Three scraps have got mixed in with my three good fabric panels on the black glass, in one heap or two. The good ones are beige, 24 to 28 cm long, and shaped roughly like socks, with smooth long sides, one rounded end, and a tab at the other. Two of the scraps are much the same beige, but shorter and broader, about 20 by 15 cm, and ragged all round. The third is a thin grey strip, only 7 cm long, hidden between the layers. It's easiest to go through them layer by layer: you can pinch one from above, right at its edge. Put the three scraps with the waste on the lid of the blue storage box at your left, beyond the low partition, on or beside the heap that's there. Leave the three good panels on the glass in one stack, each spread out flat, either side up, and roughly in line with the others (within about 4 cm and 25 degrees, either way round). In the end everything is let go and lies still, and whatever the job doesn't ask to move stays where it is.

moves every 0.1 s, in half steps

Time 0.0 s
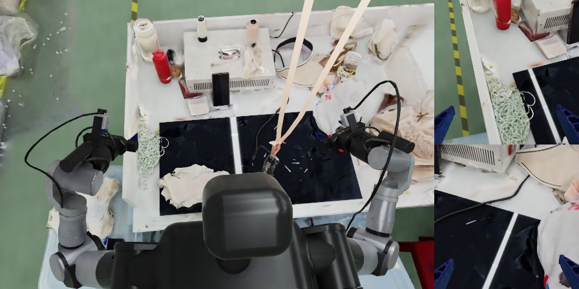C567 R600756377461558571588501547104e612733270 L420729357513560579599499484103e403728257

R484484504494500501500 L512498498496498501460
R471468508488502504500 L522498497492498501460
R444434520480502505500 L544492498486496502460
R426418522471504506500 L556492497480494501460
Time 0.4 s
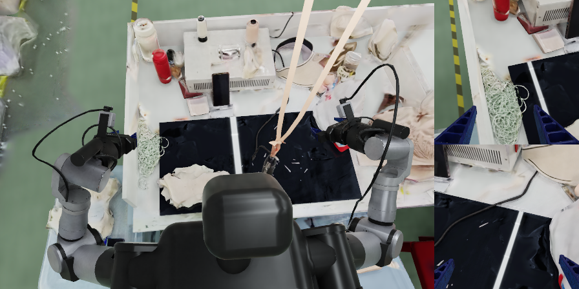C567 R592748379460566564589511543104e614728278 L425729356510567573599497489051e402724263

R415400528470502504500 L566488497480496503463e468424563
R415404526469502506500 L566488497478494503478e470412565
R410408518469502506500 L566492495478496505493
R407412513469504506500e484394595 L564492495478496503500
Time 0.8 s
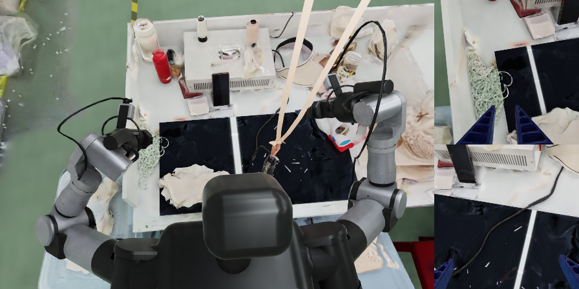C567 R573729383458577548589526537104e612711301 L439728354506578562600497494022e399710278

R402418503469504506500e476394580 L564490495478494501500e519434580
R403426497471504506500 L564488497478494501500e520422572
R393434484471504506500 L560490496476494505500
R386436477471504508500 L562490496476492503500
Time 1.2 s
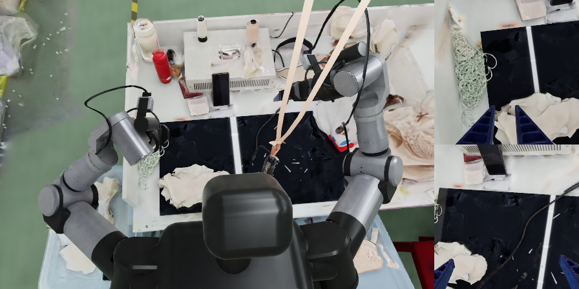C567 R555716381456583534589536527104e604696315 L450726353503587550600497499022e403698291

R385444471473502508500e440430546 L564490497478492503500
R387448469473502506500e444430536 L562490498478492503500
R403456473476504503500 L562490496478494501500e551432546
R405458470478502505500 L562490496478492501500
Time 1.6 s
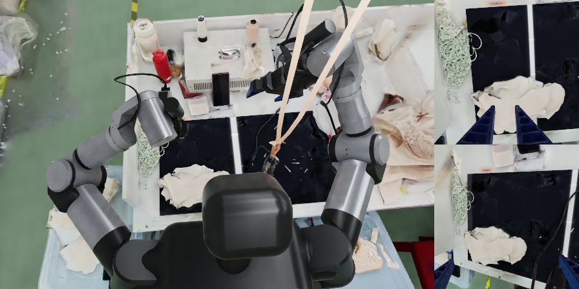C567 R530705374452586517588545516104e590682324 L465725352500594533600498506022e414683303

R432470477484502504500 L556490498480492503500
R454478486490500501500 L554492497480494503500e557454531
R479492495494500501500e498472498 L536492499486494502500
R492498497e511476494 L522494501492496501500
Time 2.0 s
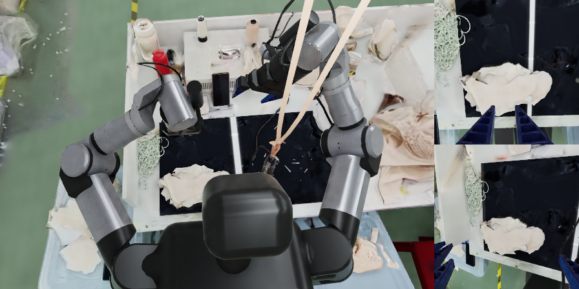C567 R521701371450586511587548513104e584677326 L474723351498597522600500510022e424676309

R506502503 L510498499
Le497484496
Le495486495
hold
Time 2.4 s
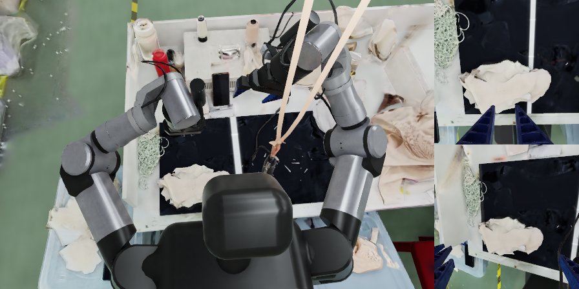C567 R522701372451586512587548512104e586676325 L475723351497598520599500510022e425674309

hold
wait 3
L500512498499490496500
L499524494499478494500
L496542486497462490500
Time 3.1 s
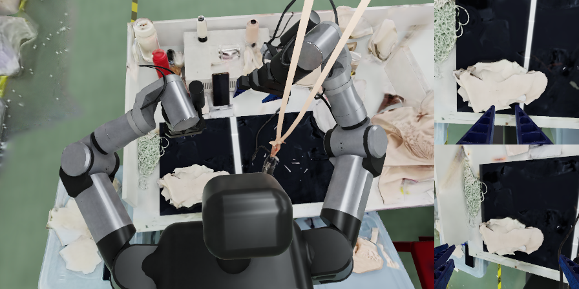C567 R522701372451586512587548512104e586676325 L475725350498598520598498519022e424675309

L497554480496448488500e472500484
L497560478496444486500e467496480
L495556480496446488500
L497556478494444487500
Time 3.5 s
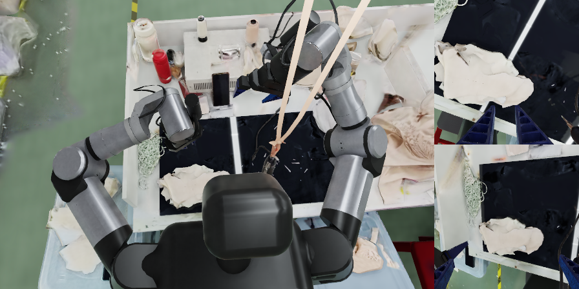C567 R522701372451586512587548512104e586676325 L475737346501599517578489561022e418677306

L497556478494442487500
L497554480496444486500
L497552480496446486500e473516481
L497552480496446484500e475518481
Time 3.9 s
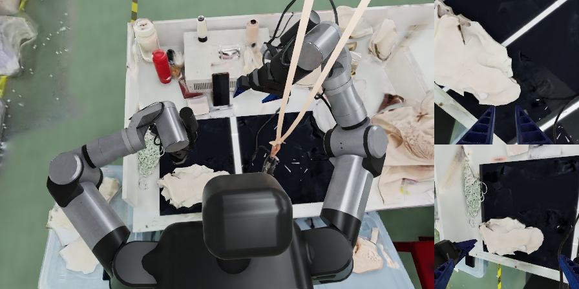C567 R522701372451586512587548512104e586676325 L475748343504599515544484588022e413682303

L497552480496444486500
L499554478494442487500
L499554478494444485500
L497556478496444484500
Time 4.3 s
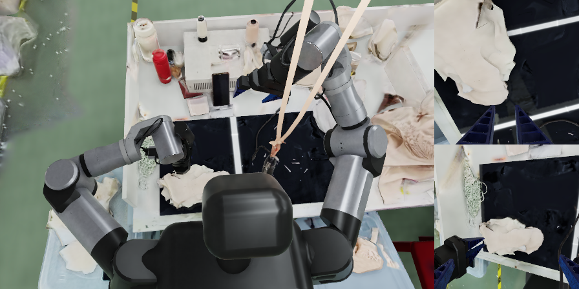C567 R522701372451586512587548512104e586676325 L475758340509598515500485599022e409688299

L499556476496444486500
L501560476494446487500
L501564476494446487500e487552476
L499576480494448487500e490564473
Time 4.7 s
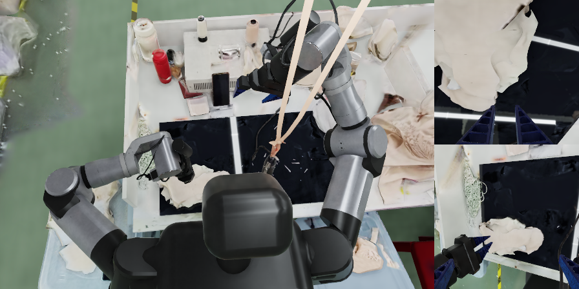C567 R522701372451586512587548512104e586675325 L474769337511598517463488592022e406695295

L508586481494452487500
L509582491497472492500
L510576499497492496500
L506556503
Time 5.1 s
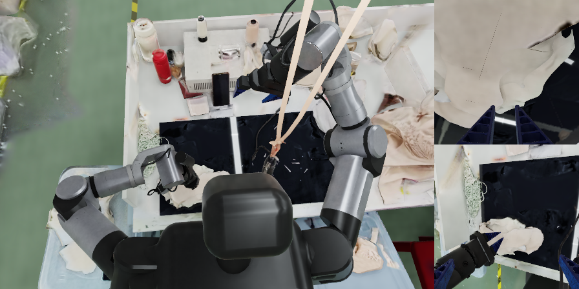C567 R522701372451586512587548512104e586675325 L476786336513597518443493582022e407706292

L502540502
L502518502
L500508500
hold
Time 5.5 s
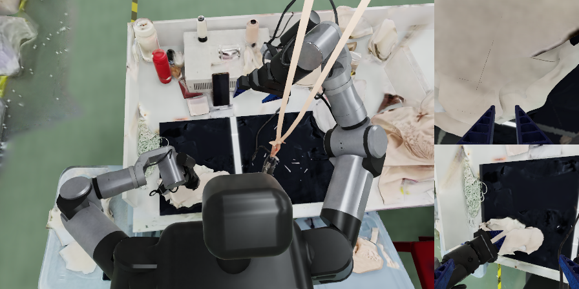C567 R522701372451586512587548512104e586675325 L476790336513598517443493582022e408708292

hold
hold
hold
hold
